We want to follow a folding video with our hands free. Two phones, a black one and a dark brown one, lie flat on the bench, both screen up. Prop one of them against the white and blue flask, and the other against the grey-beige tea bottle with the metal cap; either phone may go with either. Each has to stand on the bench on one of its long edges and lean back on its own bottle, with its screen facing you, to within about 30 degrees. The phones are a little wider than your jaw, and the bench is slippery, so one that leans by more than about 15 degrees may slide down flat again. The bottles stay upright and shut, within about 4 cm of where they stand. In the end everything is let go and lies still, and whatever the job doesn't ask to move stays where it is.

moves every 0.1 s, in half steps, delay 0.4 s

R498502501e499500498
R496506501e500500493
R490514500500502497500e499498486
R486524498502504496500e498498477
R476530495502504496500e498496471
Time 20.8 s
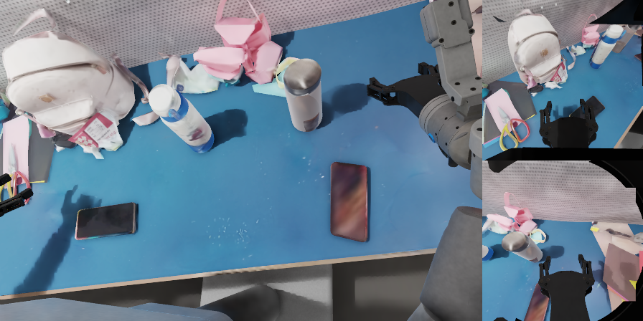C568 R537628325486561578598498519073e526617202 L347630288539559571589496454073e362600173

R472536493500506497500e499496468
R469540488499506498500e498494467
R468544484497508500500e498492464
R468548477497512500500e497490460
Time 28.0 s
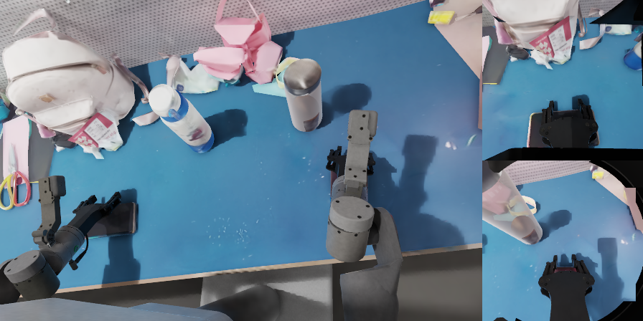C568 R520668307513571569598499482038e523612181 L371669288494571570600500508062e370597166

R498508501 L501506504
R498508501 L501508504
R500510503 L501508504
R500510503 L501508502
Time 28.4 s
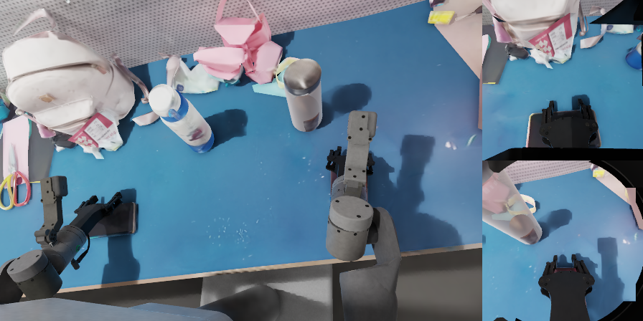C568 R520669307513571569598499482038e523612182 L371670288494571570600500509062e370597166

R500508503 L501508502
R498508501 L502508503
R498508501 L501506504
R498510501 L501506504
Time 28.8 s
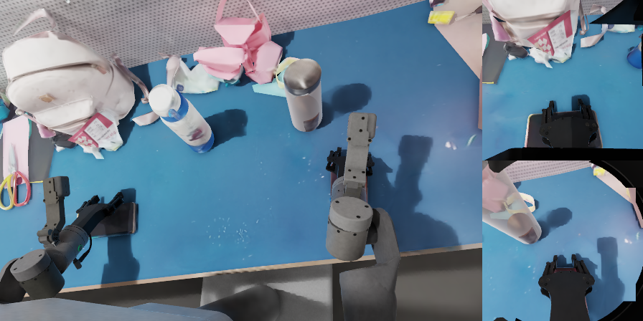C568 R520671307513571569598499482038e523612182 L371672288494571570600500509062e370598166

R500508503 L500508503
R498508504 L500508503
R498508504 L501510502
R498510501 L500512500
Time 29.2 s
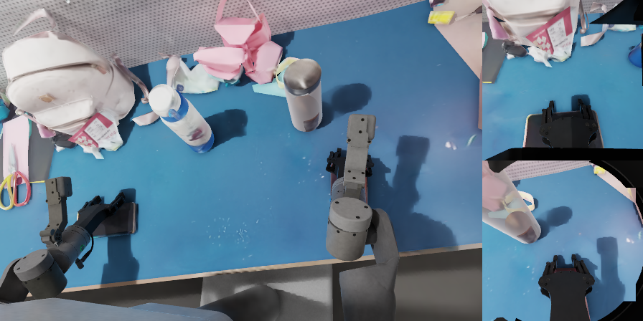C568 R520673307513571569598499482038e523613182 L371673288494571570600500509062e370598167

R500500500 L500500500
R500500500500500500500 L500500500500500500500
hold
hold
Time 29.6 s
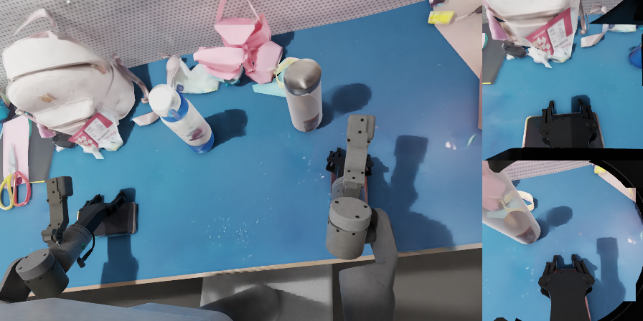C568 R520673308513570570598499482038e523613183 L371673289494570571600500509062e371599167

hold
hold
R500502493 L501502492
R499500488 L502500483
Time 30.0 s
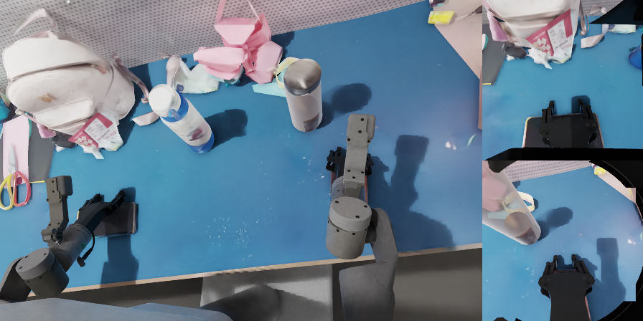C568 R520673308513570570598499482038e523613183 L371673290494570571600500509062e371599167

R498498484 L504500475497506500500
R498498484498502501500 L506500471497510500500
R500498483 L502498469498512501500
R499498488 L502498479498508501500
R498498484 L502500479498512501500
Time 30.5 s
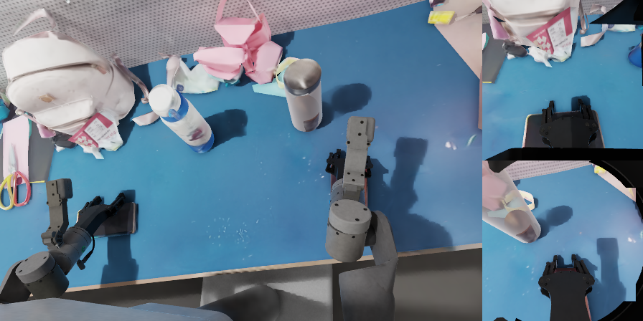C568 R520673307513570570598500482038e523612182 L371673287494570571600500508062e370597166

R499498478500504500500 L504498475500518500500
R498500471 L502500469498520501500
R497500472500504500500 L502502469498520501500
R498500471 L500502470498520501500
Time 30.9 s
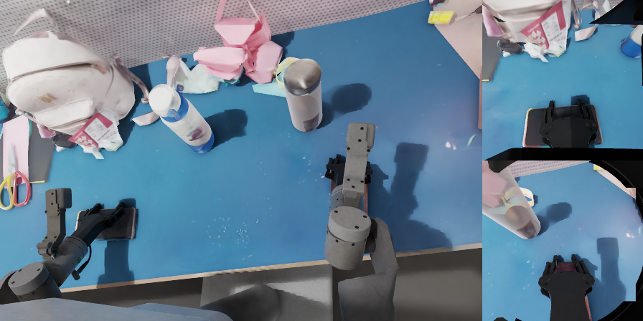C568 R519673303513571569598500481038e522611178 L373673282501571571600500499062e366591163

R496500471 L496502468500520503500
R494500469 L495502466500520503500
R494500472 L496504468498520501500
R497500482 L497504480498512501500
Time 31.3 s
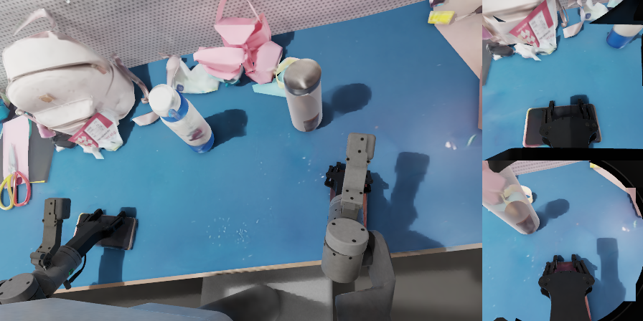C568 R519673298515571569598500479038e521609174 L374673277511571570599499485062e360584162

R496502485 L494504482498510501500
R498500484 L496502481500512500500
R496500481 L493502478498514501500
R496500481 L494502479498512501500
